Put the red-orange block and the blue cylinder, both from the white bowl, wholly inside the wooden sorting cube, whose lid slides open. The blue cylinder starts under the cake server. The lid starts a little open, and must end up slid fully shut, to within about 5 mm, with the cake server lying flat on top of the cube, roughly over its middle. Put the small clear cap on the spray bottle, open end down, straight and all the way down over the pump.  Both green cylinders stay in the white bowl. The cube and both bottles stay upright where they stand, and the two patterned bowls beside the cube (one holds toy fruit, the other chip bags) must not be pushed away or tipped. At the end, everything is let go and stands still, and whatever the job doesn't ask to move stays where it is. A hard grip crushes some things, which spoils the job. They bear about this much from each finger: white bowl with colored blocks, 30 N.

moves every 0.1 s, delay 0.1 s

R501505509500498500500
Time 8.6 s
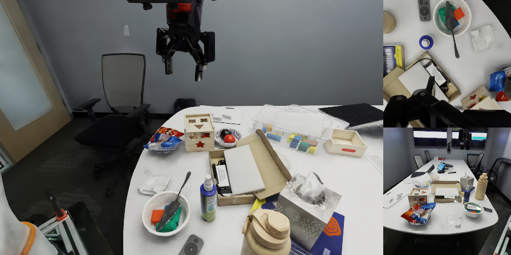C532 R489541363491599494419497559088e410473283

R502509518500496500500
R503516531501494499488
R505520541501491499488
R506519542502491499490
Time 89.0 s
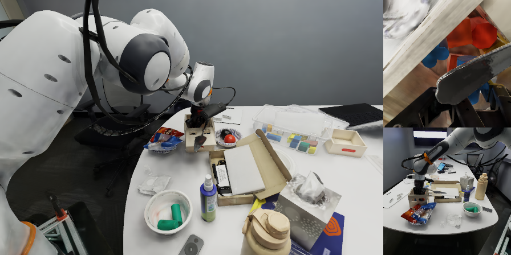C532 R495636449486599509429497429031e460519345

R510502504501500497490
R510500504501500497490
R510500504501500497490
R508501504
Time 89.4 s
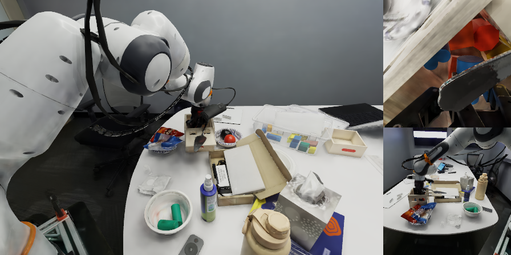C532 R496637449487599510430498429031e460519345

R506501503
R504501502
hold
hold
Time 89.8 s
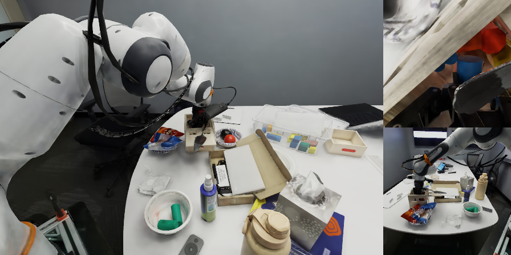C532 R498637450489599510430499428031e460520345

hold
hold
hold
R499499499500501500514
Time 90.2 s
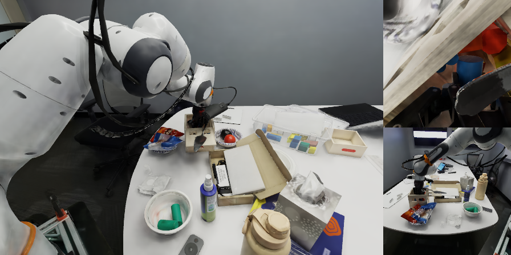C532 R498637450489599510430499429031e460520345

R499499499500500500508
R499499499500500500508
hold
hold
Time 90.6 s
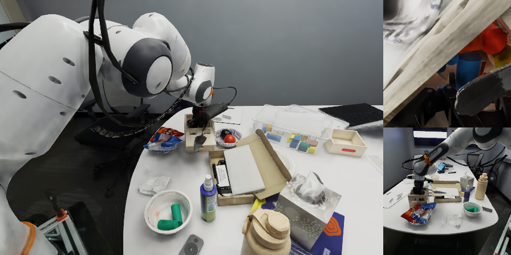C532 R498637450489599510429499429040e460520345

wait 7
R499490499
R499480499
R499465498500500500493
R498454497499500501493
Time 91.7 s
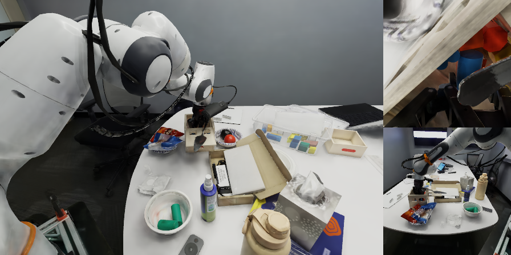C532 R498635451490599511429501429038e460519345

R497443489498504501480
R496436483497507501485
R496445473496514501482
R495457465494520501492
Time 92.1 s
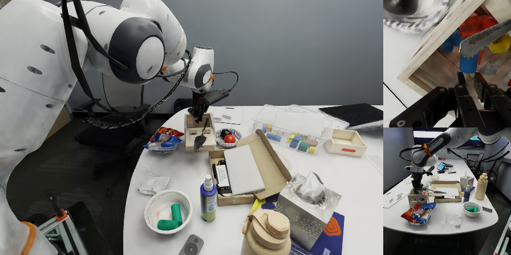C532 R500619451493599513426503432018e457512342

R495473458493525501491
R496484456493527501500
R497490456493527501490
R497492458493528500492
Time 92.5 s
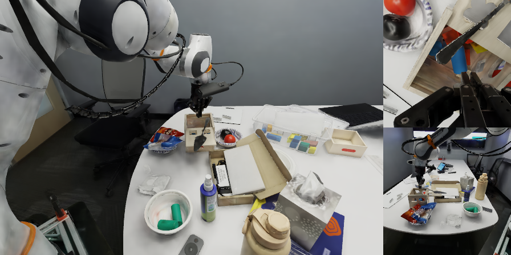C532 R500610443497600509413502451007e453502336

R497493460494528500494
R496493462494528500500
R497500464495527500500
R497506466495527501500
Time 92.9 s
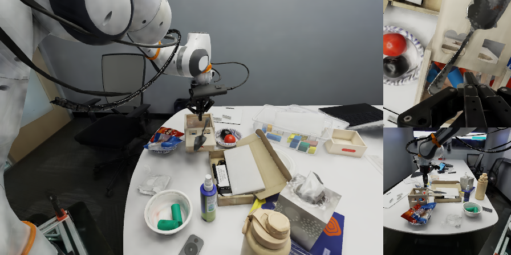C532 R501609432500600503403501478000e449497333

R496515475496519501500
R495519485498511501500
R495520494500506501500
R496515498500503501500
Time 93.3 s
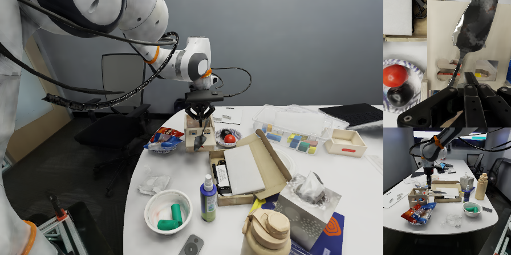C532 R501613425500600499400500495000e448495332

R497514500
R498513501
R498514501
R499512501
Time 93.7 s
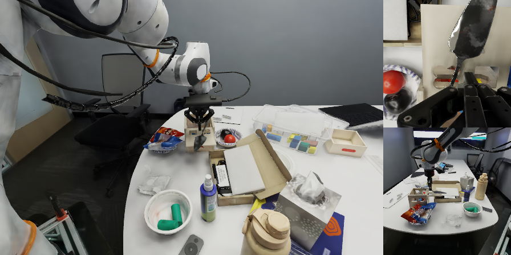C532 R500616424500600499400500497000e448495332

R499512501
R498512500
R498512500
R498510501
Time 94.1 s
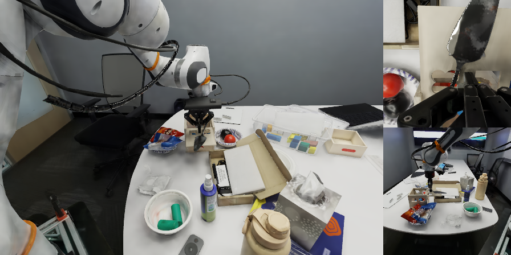C532 R500618423500600499400500497000e448495332

R499508502
R500505502
R500504502
R500504502
R500504502
R500504502
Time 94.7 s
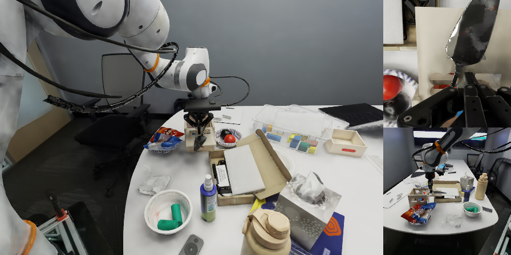C532 R499620423500600499400500497000e448496333

R500504502
R500504501
R500504501
R500504501
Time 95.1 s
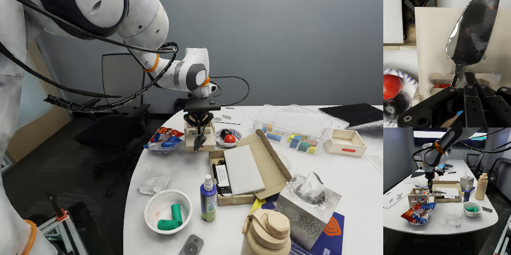C532 R499620423500600499400500498000e448496333

R500504501
R500504501
R500507507
R500509513
R499509523
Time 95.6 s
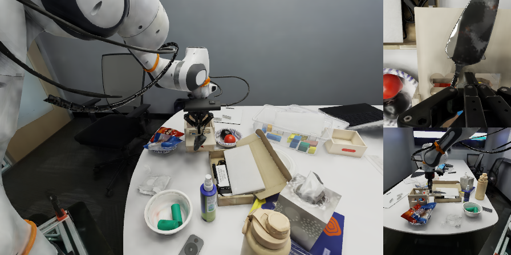C532 R499620424500600500400500498000e448496334

R499509529
R499509533
R499509533
R499509533497500501500
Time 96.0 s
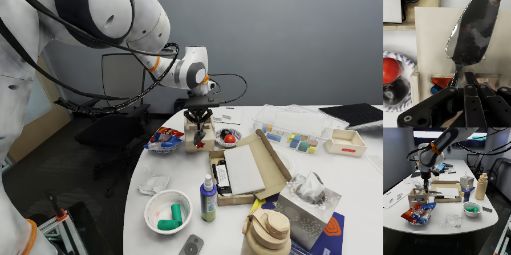C532 R499620433501600502400501497000e449500337

R499509533497500501500
R499509529496500501500
R499509526496500501500
R499509521496501501500
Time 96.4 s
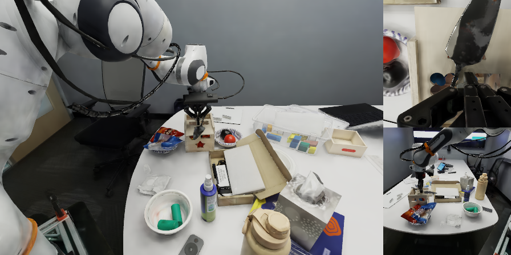C532 R499620443501600503400501497000e450506343

R499508517496501501500
R499508514496500501500
R499507512496500501500
R499507511496500501500
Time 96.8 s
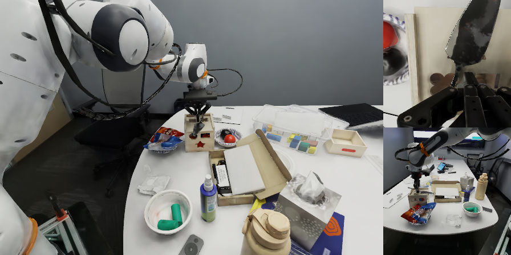C532 R499620450500600503400500497000e450511347

R499506511496500500500
R500506507496501500500
R500507503496501500500
R501495500497500500500
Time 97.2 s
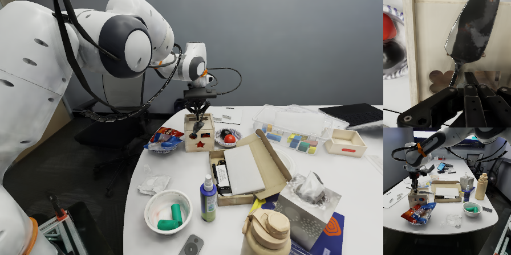C532 R499620453500600502400500497000e450514349

R501484498
R501474496
R501465496
R501467495
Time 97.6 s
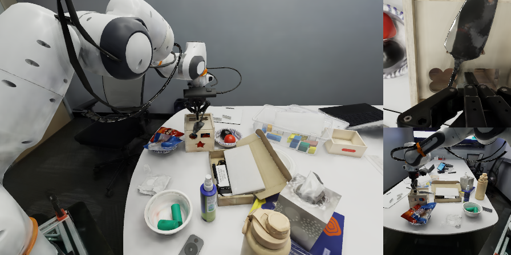C532 R499619454500600501400500497000e450515349

R501471494
R500477493
R499482493
R499483493
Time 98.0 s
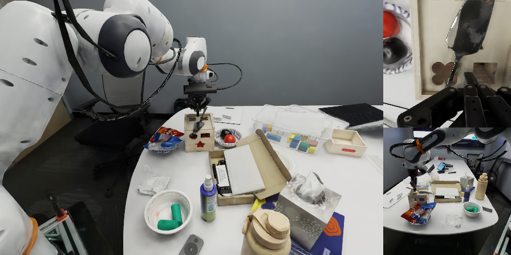C532 R499615454500600502400500497000e450514349

R499484493
R500485494
R500488496
R501494497
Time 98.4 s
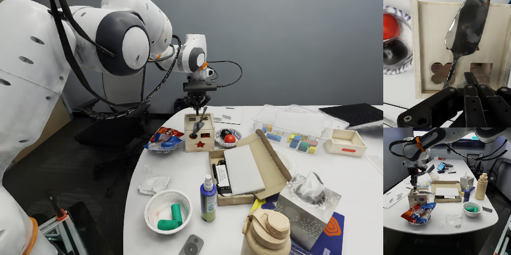C532 R498612453499600500400499497000e449513348

R502499498
R502503498
R501504499
R500504500
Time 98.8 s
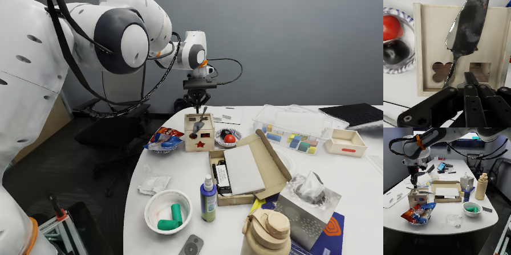C532 R499610453500600500400500497000e449512348

R499504500
R499503501
R500502501
R501501502
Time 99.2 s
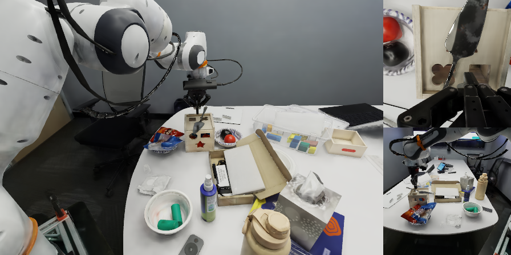C532 R499610452499600499400499497000e450512348

R501501502
R501501502
R495492497500499500514
R489483491500498500500
R479480481500497500509
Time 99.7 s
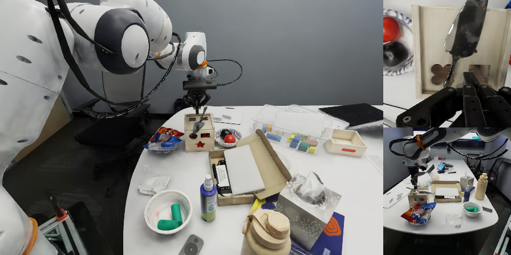C532 R498610452499600499400499497008e449511347

R471478470500495500500
R467479464500495499500
R464483460501495499507
R463487457501494499507
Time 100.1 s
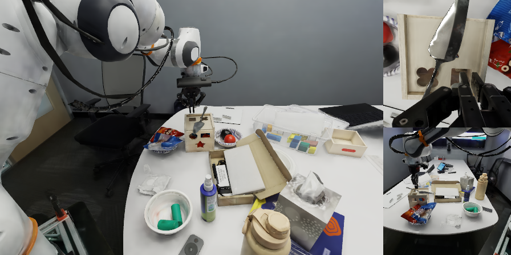C532 R491606448499600498400499494012e446504343

R463489455501494499505
R463491454501494499506
R463492454501494500506
R464492455502495500506
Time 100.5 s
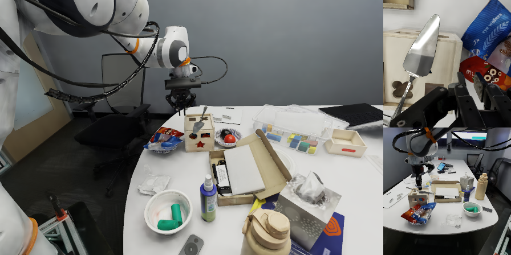C532 R480604438500600498401499489022e441494335

R464493455502495500506
R463494456502495500506
R463495457502495501505
R463497458503495501506
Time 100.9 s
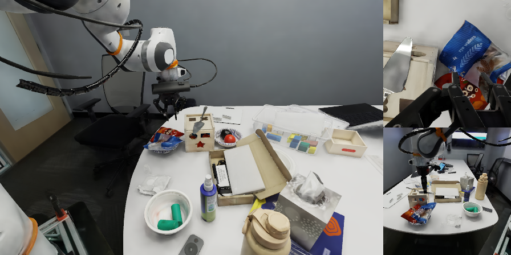C532 R469604427501600497401500485031e435486327

R464500459503495501506
R464501460503494501505
R465506462503494501511
R466510463503494501511
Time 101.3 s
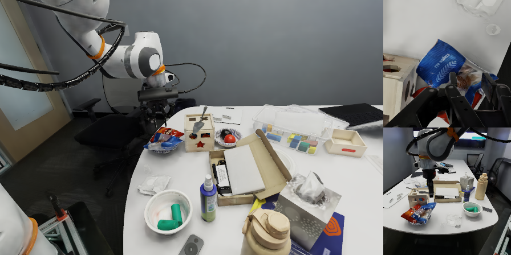C532 R458607417501600497402500480039e429481320

R467513465503495501509
R470519469503495501500
R473524473503495501500
R476527476503495501500
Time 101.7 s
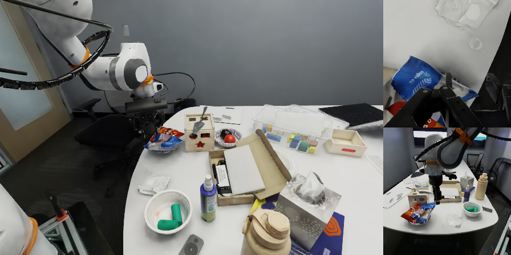C532 R448613407501600497403500475049e425479316

R481531481503496501500
R486531487503496501500
R491529492502497501500
R495527497502497500500
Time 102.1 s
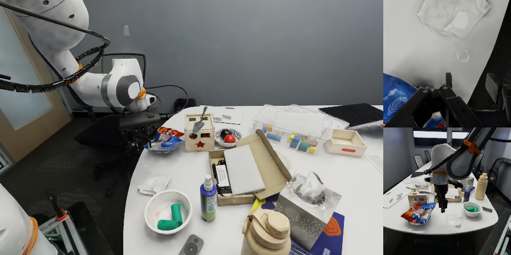C532 R442622401500600498404499472049e425479317

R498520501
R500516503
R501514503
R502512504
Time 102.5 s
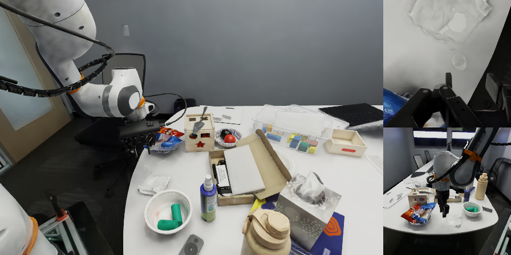C532 R440629399499600498405499469049e427481320

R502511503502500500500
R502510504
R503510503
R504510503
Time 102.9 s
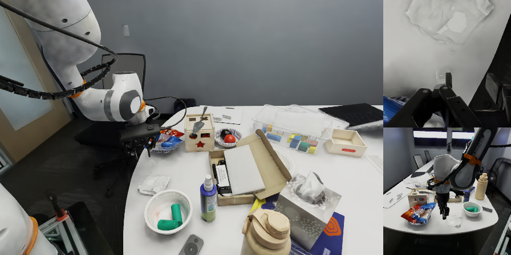C532 R440632399499600498405498468049e428482323

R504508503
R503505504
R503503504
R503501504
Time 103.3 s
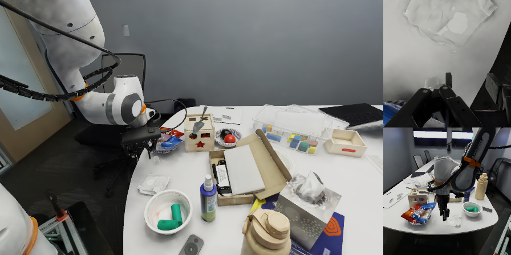C532 R440635399499600498405498468049e429483324

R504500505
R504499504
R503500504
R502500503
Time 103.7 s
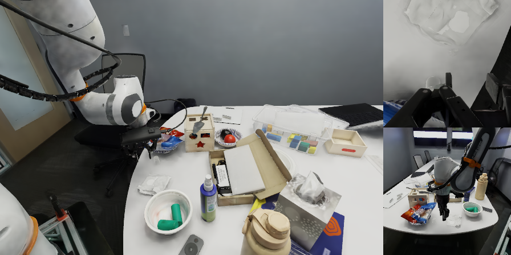C532 R440635400499600499405499468049e429483324

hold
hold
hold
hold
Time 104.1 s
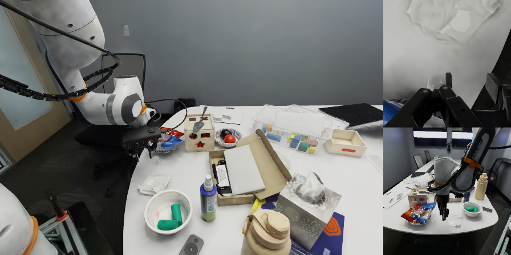C532 R440635400500600500405500469049e429483325

R503501505502507500500
R505503509505514501500
R507504512507520502500
R508506512507523502500
R507506511508524502500
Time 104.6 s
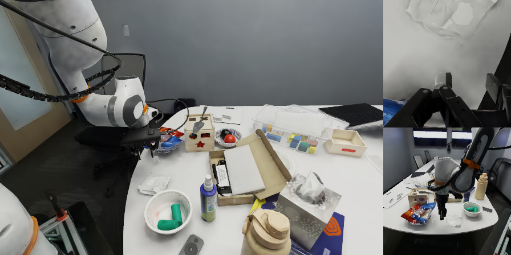C532 R443635403500600505402501482049e430484326

R506506511508525502500
R505506510508525502500
R505506509508526501500
R505506509508526500500
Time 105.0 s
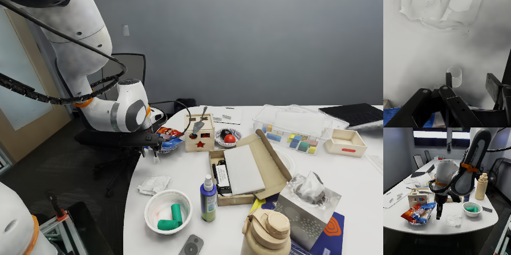C532 R446637408502599514400501506049e430486329

R506507509508526500500
R505511509506521500500
R505515508505517500500
R504519506503511500500
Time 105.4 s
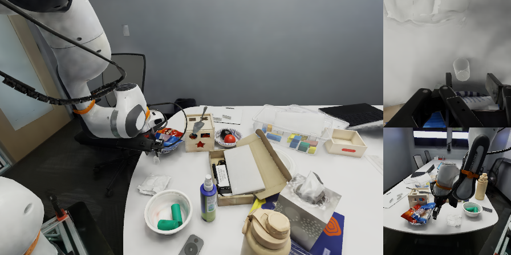C532 R448639411507598521404500530049e427488333

R504520505502507500500
R504520505500504500500
R504518505
R503515505
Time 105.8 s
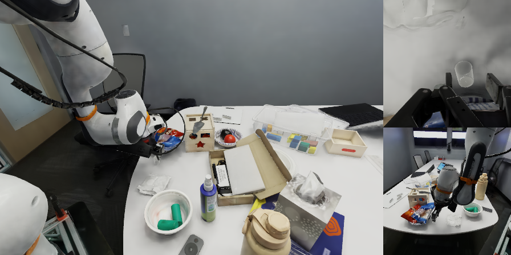C532 R448644412508597522407500536049e426491338

R502510504
R502509503
R502509503
R502510503
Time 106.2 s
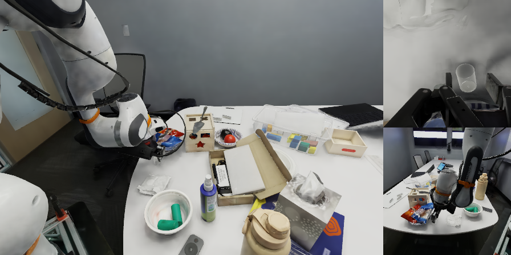C532 R448647413509597522407500536049e427494341

R502510503
R502508502
R502505502
R502503501
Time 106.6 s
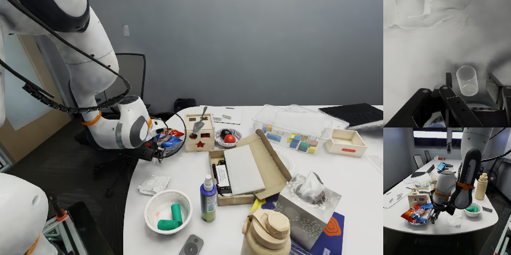C532 R449650413509597522407500536049e427495342

R502501501
hold
hold
hold
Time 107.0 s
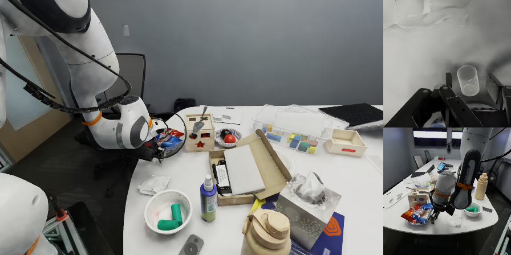C532 R449650414509597522407500537049e427496343

hold
hold
hold
hold
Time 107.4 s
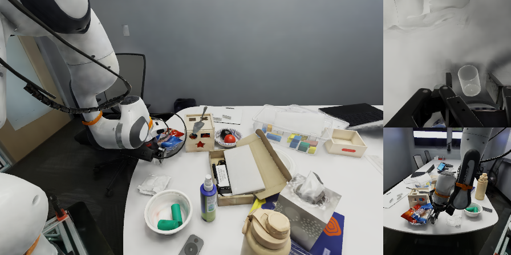C532 R449650414509597522407500538049e427496343

hold
R499500500500500500460
R499500500500500500460
R499500500500500500460
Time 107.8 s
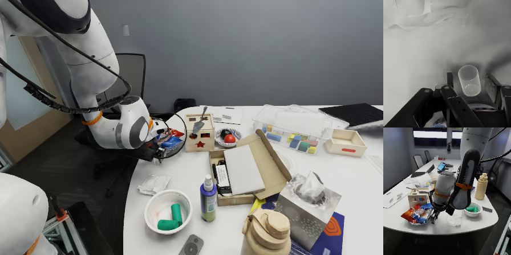C532 R449650414509597522407500537040e427496343

R499500499500500500465
R500500499500500500476
R500500499500500500476
R500500499500500500476
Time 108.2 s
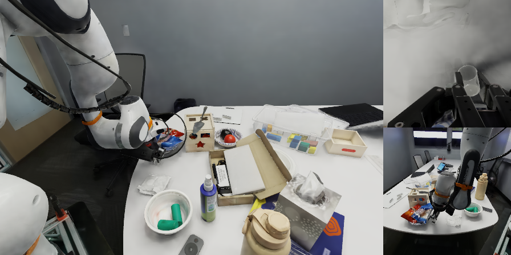C532 R449650414509597522407500537024e427495343

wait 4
R498489496
R497477492
R496458490
R496440488
R497423487
R497413486
